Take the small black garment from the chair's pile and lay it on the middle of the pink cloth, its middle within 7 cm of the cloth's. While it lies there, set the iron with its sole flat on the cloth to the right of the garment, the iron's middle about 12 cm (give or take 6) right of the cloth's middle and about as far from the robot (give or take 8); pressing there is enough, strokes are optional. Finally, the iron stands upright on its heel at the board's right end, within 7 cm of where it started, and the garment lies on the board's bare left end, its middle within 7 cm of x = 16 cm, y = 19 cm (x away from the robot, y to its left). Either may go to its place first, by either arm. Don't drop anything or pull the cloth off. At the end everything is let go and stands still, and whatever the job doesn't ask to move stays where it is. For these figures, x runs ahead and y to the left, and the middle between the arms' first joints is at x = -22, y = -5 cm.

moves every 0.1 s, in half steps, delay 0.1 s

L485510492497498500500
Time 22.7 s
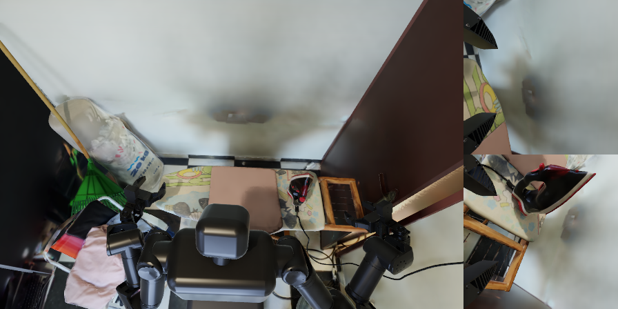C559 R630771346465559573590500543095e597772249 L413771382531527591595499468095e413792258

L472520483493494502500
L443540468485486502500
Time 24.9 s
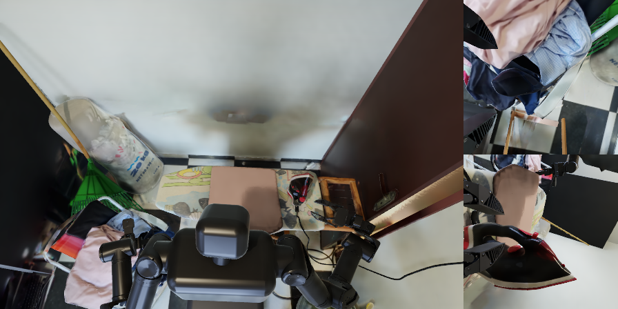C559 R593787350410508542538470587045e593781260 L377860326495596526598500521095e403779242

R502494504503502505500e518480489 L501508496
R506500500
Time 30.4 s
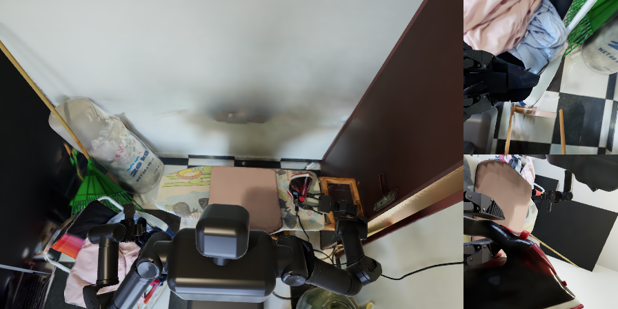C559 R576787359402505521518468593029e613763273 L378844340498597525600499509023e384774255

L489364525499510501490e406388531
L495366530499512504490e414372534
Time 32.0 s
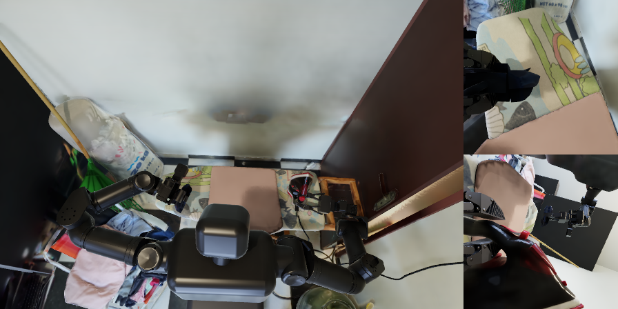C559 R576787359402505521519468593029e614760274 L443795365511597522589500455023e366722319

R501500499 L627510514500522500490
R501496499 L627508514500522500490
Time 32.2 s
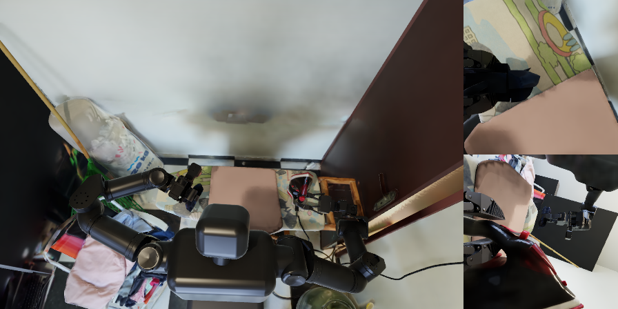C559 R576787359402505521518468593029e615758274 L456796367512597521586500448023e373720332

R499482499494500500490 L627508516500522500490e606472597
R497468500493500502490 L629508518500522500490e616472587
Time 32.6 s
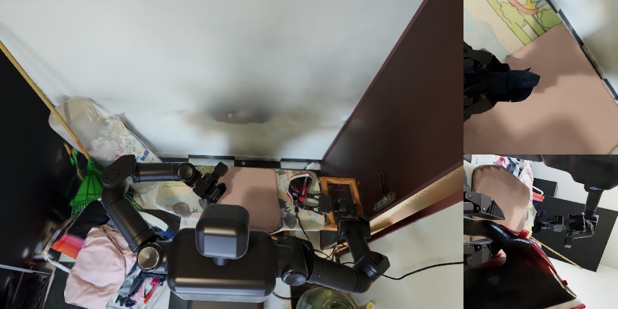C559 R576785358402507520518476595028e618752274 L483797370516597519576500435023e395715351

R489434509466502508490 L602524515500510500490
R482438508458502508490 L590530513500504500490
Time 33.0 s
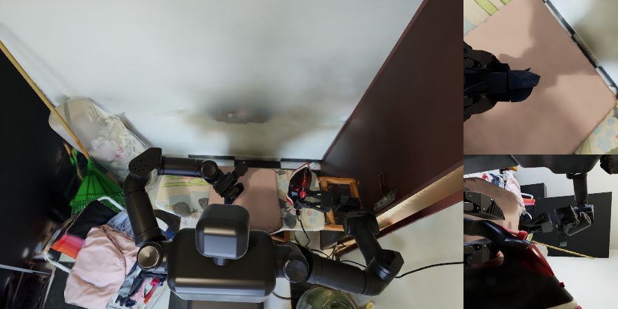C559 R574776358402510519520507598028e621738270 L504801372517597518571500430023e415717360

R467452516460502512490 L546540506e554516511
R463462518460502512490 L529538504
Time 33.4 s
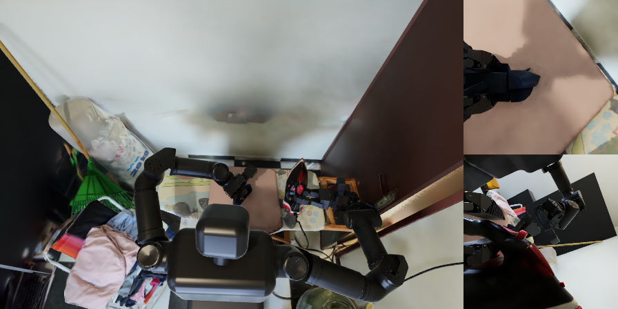C559 R569771359402510518521542588028e621736266 L513808373517597517571500430023e425720362

R449486516457500513490 L499510501500500500540
R444496515455500511490 L497504500500500500540
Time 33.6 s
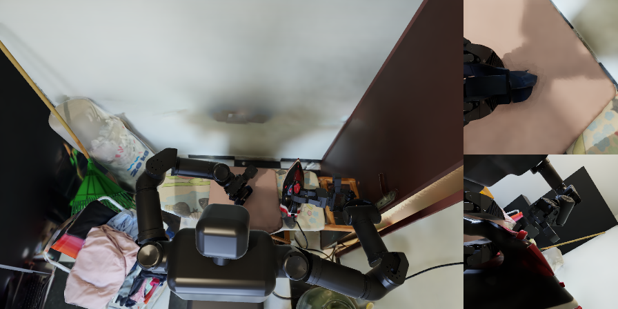C559 R566771359402510517520557579028e621734268 L513810373517597517571500430040e426721362

R440506514455500511490 L499488501500500500540e494508500
R441508515457500513490 L499476501500500500533e493502499
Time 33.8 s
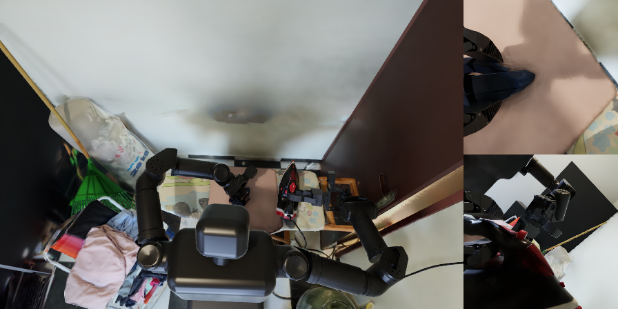C559 R561772360402511516519571568028e622733272 L513809373517597517571500430066e425721362

R441514515454500513490 L494456495499500499523
R444518518453500511490 L484440494500500500512
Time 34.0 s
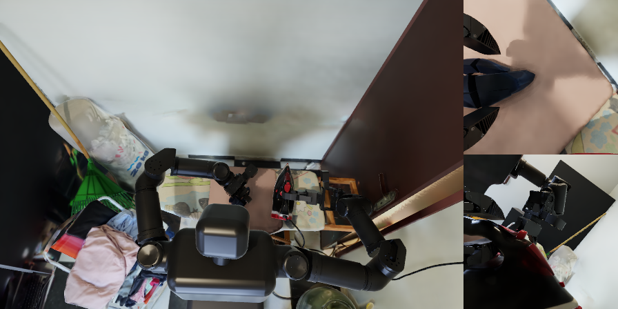C559 R555774360402510515516582554028e623731277 L513806373517597517571500430086e424720362

R448518523453500511490 L468432485501500501505
R449520527453502511490 L453434474
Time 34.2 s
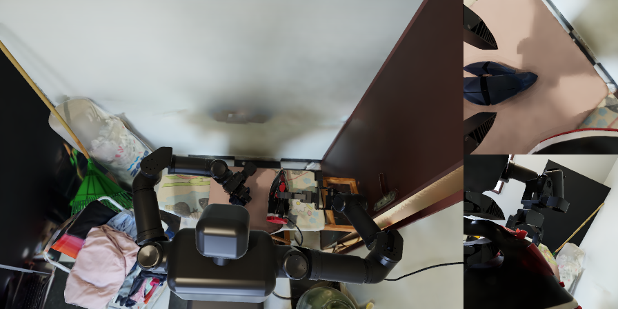C559 R551776361401509513513591538028e623729283 L510800372517597517571500430094e421717361

R455522530454504510490 L446438468
R459522528455502511490 L444442469
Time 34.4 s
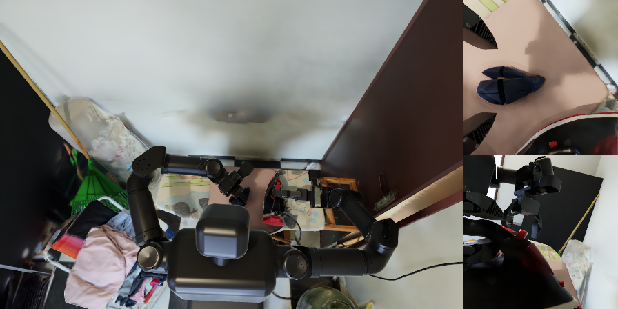C559 R546778363401508512510597522028e622727291 L505793368516597517571500430095e416713359

R467516525468502509490 L459458477
R474512520478502504490 L471472485
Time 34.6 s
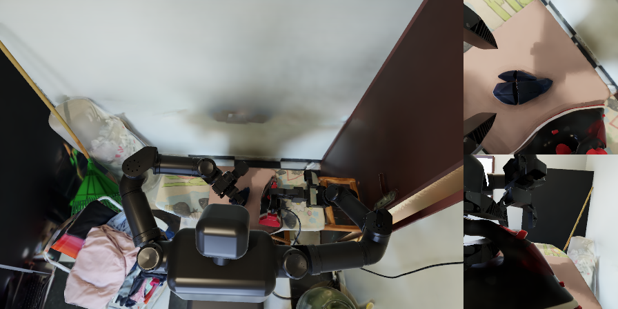C559 R543780365401506511507599507028e621726298 L500788365516597517571500430095e410710357

R487504515489502504490 L485488492
R489498512 L496496499
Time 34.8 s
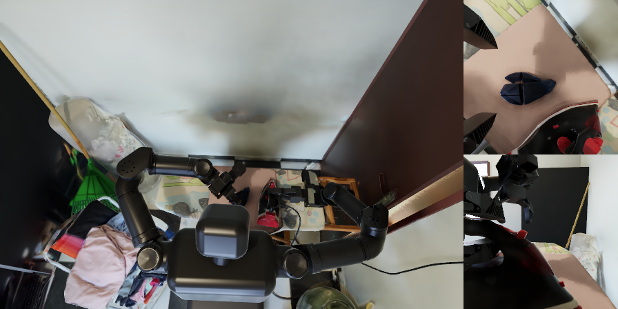C559 R542782366401506511506600501028e621725301 L498785364516597517571500430095e408709356

R492496512
R491496510
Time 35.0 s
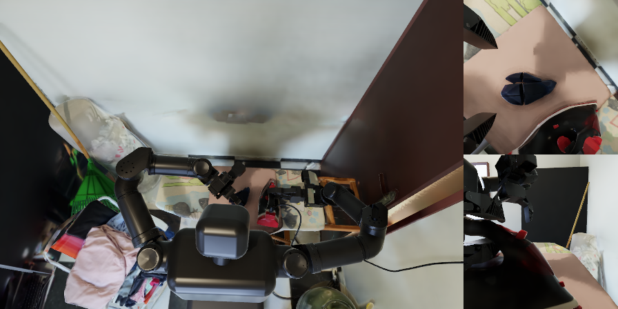C559 R542782366401506511506600500028e620725302 L498785364517597517571500430095e407709356

R491496510
R492496512
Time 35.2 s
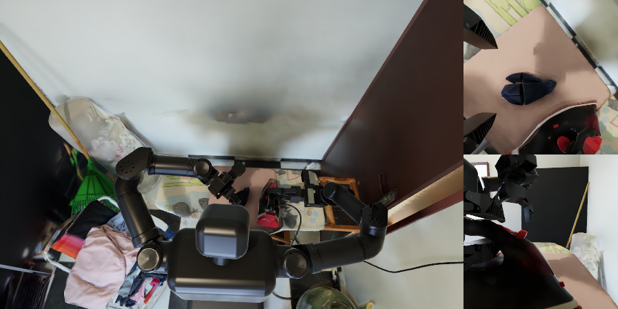C559 R541782366401506511506600500028e620725302 L498785364516597517571500430095e407709356

R493496507
R498498506
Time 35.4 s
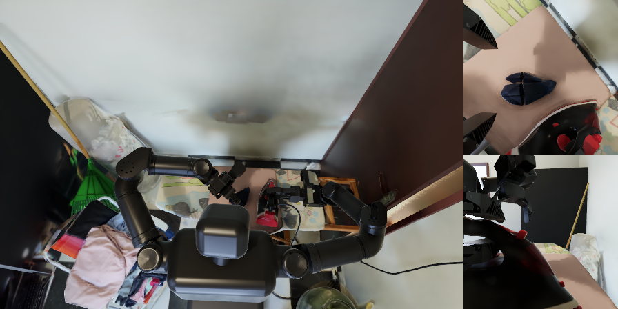C559 R541782367401505511505600500028e620725303 L497785364516597517571500430095e407709356

R497498503
hold
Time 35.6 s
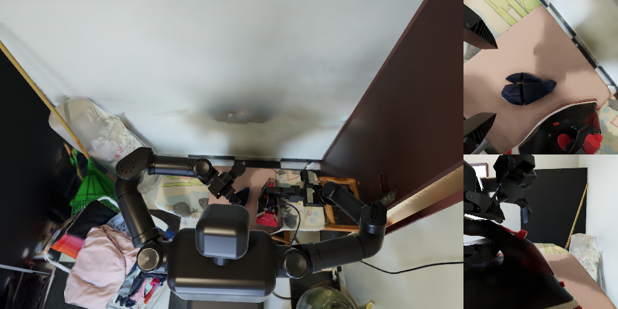C559 R541782367401505511505600500028e620725303 L497785364516597517571500430095e407709356

hold
hold
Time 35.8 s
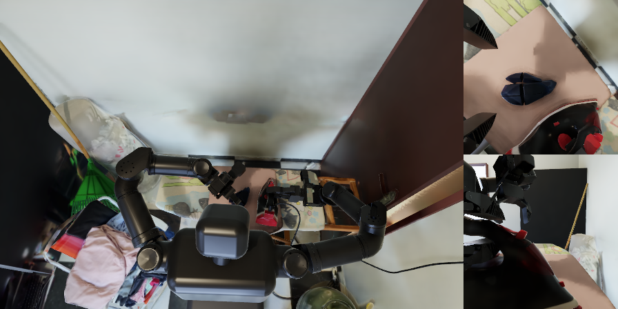C559 R541782367401505512505600500028e620725303 L497785364516597517571500430095e407709356

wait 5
R500506503
R500512503
R503518503
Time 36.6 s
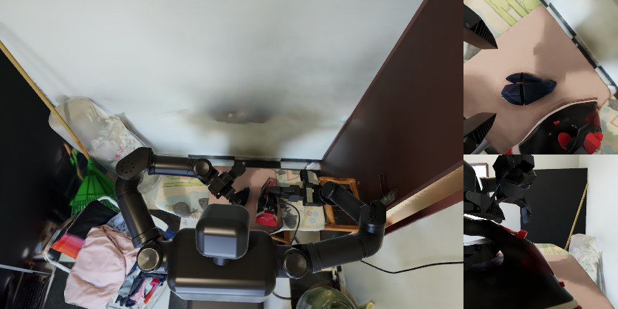C559 R540782368401505512505600500028e620725304 L497785364516597517571500430095e407709356

R503524500
R503520500
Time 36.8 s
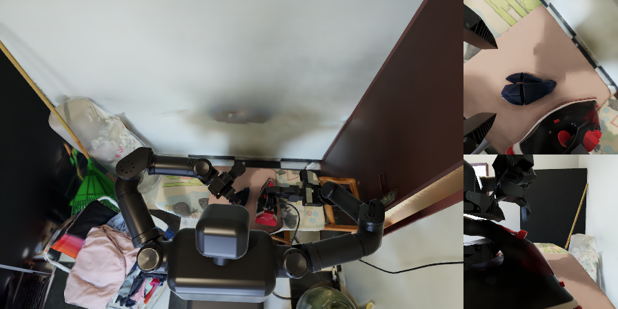C559 R540784368401505512505600500028e619725305 L497785364516597517571500430095e407709356

R504516498
R504510498
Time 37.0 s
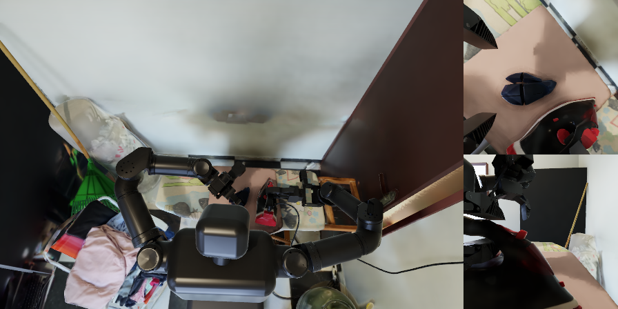C559 R540785368401504512504600500028e619725306 L497785364516597517571500430095e407709356

R503510497
R503510497
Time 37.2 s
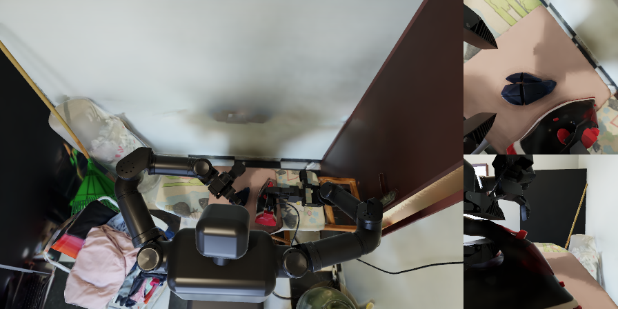C559 R540785368401504512504600500028e619725306 L497785364516597517571500430095e407709356

R503510497
R503508497
R503508497
R503508497
R503508497
R501506499
R501506499
R501506499
R501506499
R501504499
R501504499
R501504499
R501504499
R501496499
R501486499
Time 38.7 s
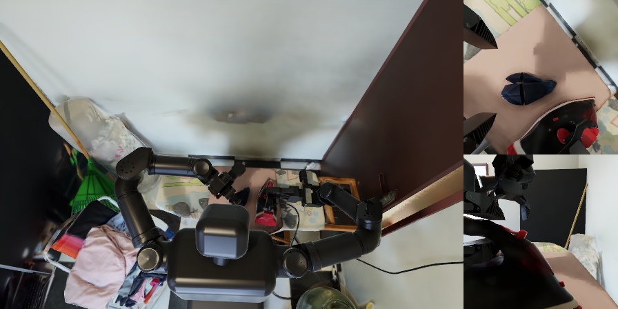C559 R540785368401504512504600500028e619725306 L497785364516597517571500430095e407709356

R505470497504500498490 L503502503
R508456497511500499490 L507506504500498500500
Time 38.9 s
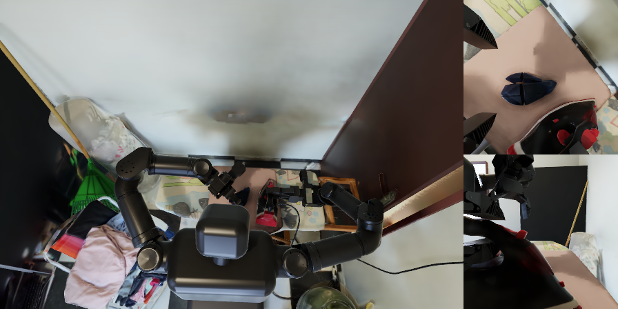C559 R541785367401507511507600500028e619725305 L498785364516597517571500430095e408709356

R517448493530500500490 L529526515501488499500
R525450490544498499490 L548546524500478500500
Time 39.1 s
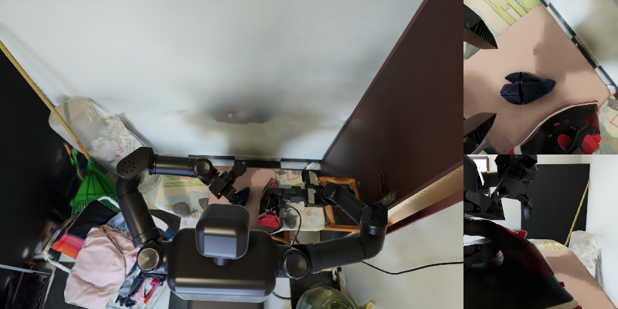C559 R543783366401509511510599505028e621725300 L499786365516597518572501431095e409709357

R530450487548498500490 L557562524497476500500
R530448487549498498490 L560564529499474499500
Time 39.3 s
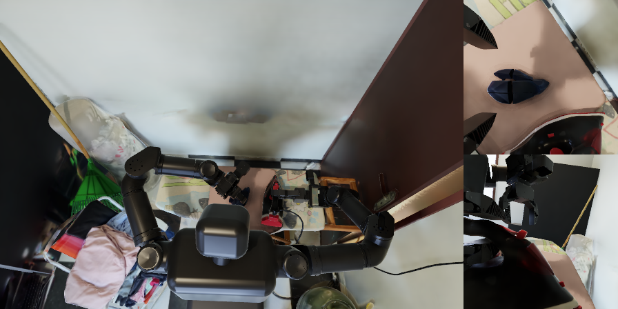C559 R547781364401510512513597521028e622726293 L505791367515597519578500437095e415712359

R533448489551498500490 L544572526500482500500
R534446492551498500490 L530578521499490501500
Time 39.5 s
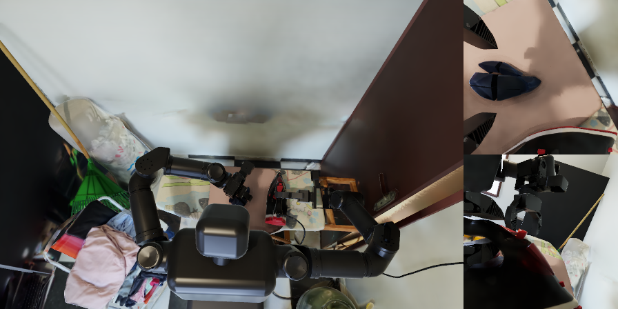C559 R551779362401511512515592537028e623729285 L511797370514597521583500444095e421716361

R537448495551498500490 L515580516497494500500
R540448498551496500490 L509578516
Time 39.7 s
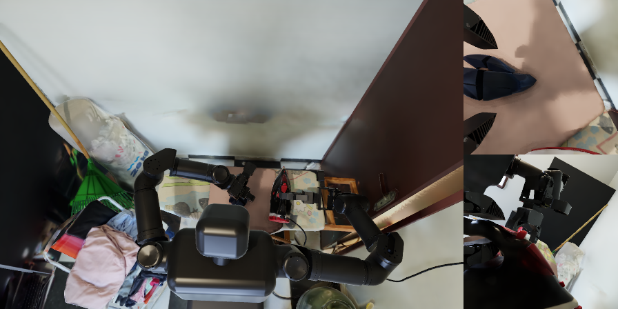C559 R555776361402511513517584552028e623731279 L514805372513597521584500446095e425720362

R541450499551496497490 L505562512
R542452497551496497490 L505546507
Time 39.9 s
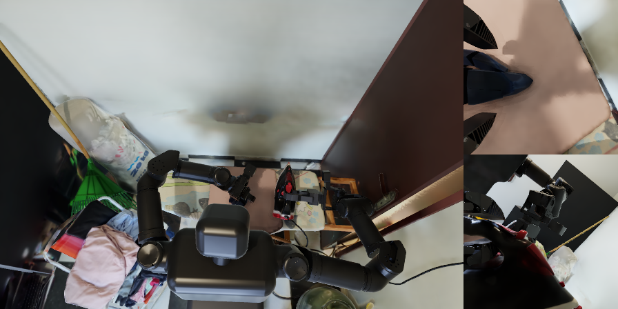C559 R560773360402511514517573566028e622733274 L515812374513597521584500446095e427724362

R538460496552496498490 L502520504500500500490
R535470499552498498490 L500504500500500500490e496520499
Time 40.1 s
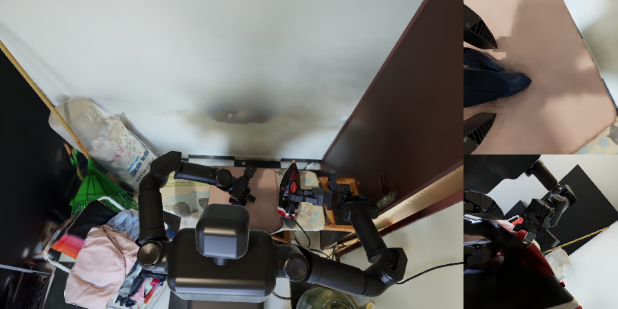C559 R564771359402511514518560578028e622735270 L515815375513597520584500446094e428726362

R532484497549498498490 L499490499500500500473e493516499
R528492495549498498490 L498486496499498499477
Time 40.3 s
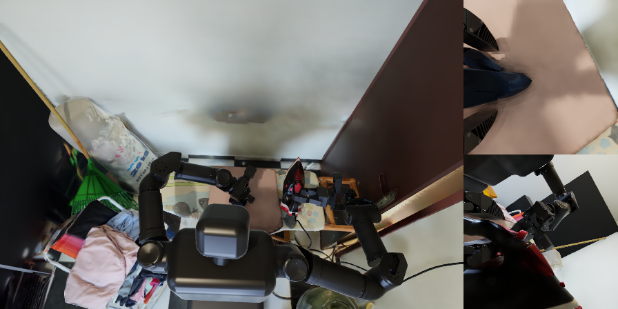C559 R568770359402510515518545588028e621737267 L515815375513597521584500446086e427727362

R525496496551498497490 L498484496500500500463
R527498497551498497490 L497484497500500500472
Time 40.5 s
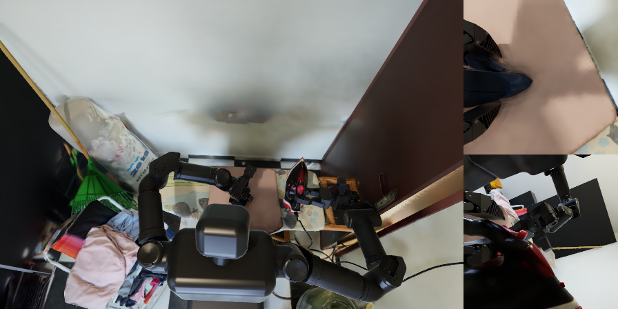C559 R571771358402510516518528594028e620739266 L515814374513597520584500446068e427728362

R523510499551498497490e501510517 L499486499500500500460
R517524499548500497490e503510530 L500490500500500500465
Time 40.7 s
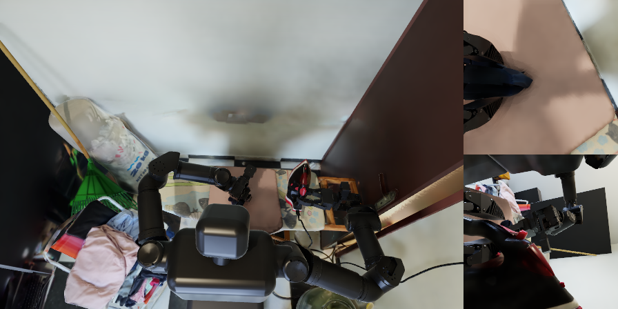C559 R574772357402509517518511598028e620741267 L514812374513597520584500446047e426727362

R513536501548500497490 L500492500500500500460
R513538503549500496490 L497494497500500500470e494508500
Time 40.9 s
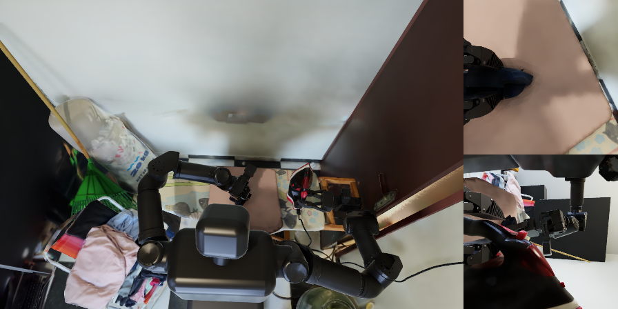C559 R575776356402507518517494598028e620743270 L514811374513597521584500446028e426726362

R510528506541500496490 L494470498500500500476e489494498
R506514508533500499490 L494448498499500499477
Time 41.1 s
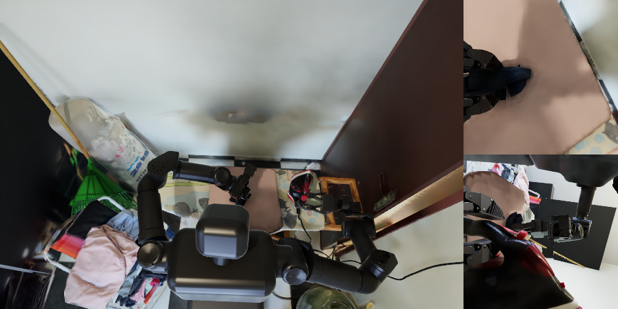C559 R576782356402507518516478596028e619747273 L514810374512597521584501446024e425726362

R504496511520502502490 L492440503501500499477
R504484511509502502490 L488446505
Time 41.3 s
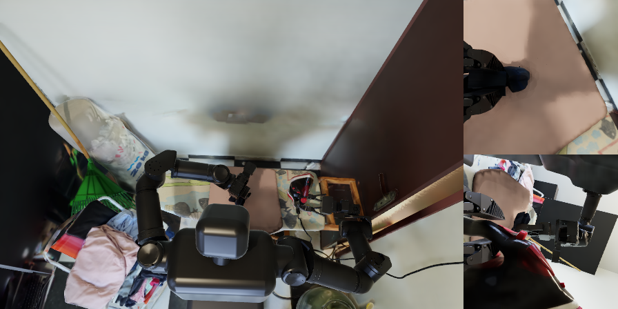C559 R577784356402507518516471594028e617753273 L513804373512597520584500446024e424724362

R502482510 L492470503
R502482510 L497488503
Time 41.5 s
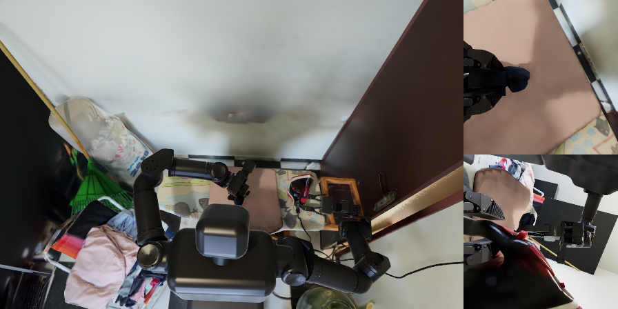C559 R577785356402506519516470594028e617754273 L512800374512597521584500446024e423722362

R502482510
R502482507
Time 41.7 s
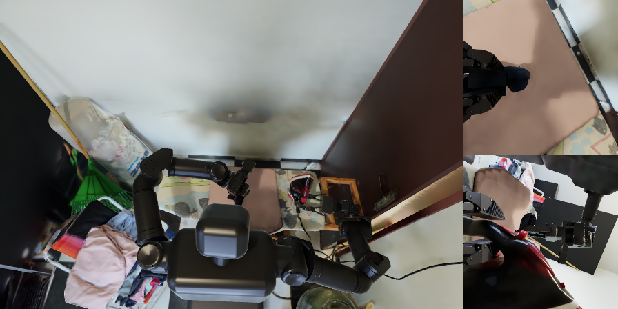C559 R577784356402506519516470594028e617754273 L512799374513597521584500446024e422721361

R500486506
R500490503
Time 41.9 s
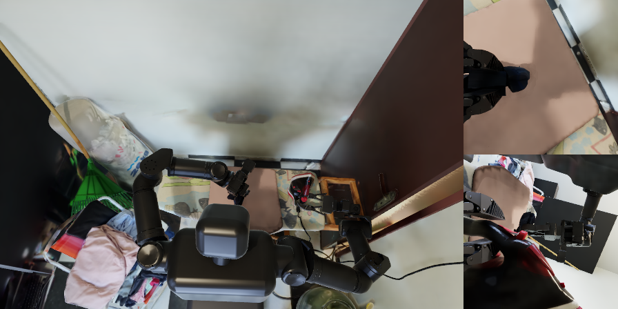C559 R577783357402506519516469594028e617754274 L512799374513597521584500446024e422721361

R500494503
R500496503
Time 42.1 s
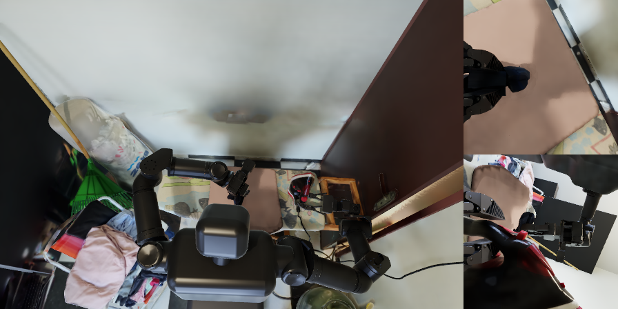C559 R577783357402505519516469593028e617754274 L512799374513597521584500446024e422721361

hold
hold
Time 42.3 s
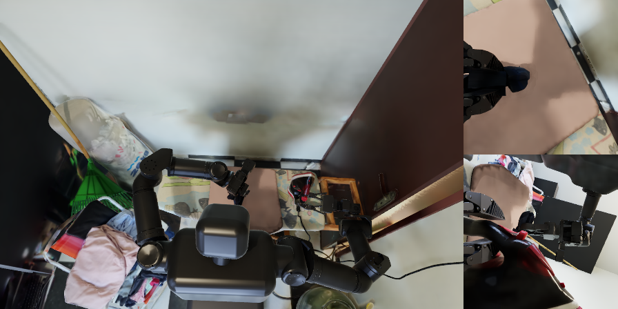C559 R577782357402505519516468593028e617754274 L512799374513597521584500446024e422721361

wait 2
R500504500 L483500504
R500510500 L465500506
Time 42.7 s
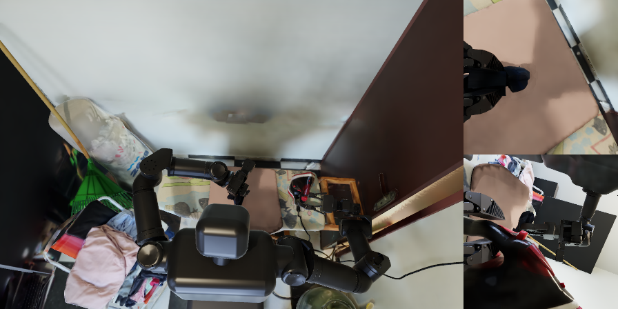C559 R577782357402505519516468593028e617754274 L511799374513597521584500446024e421721361

R501520499 L430502513
R501526499 L402504514500498500490
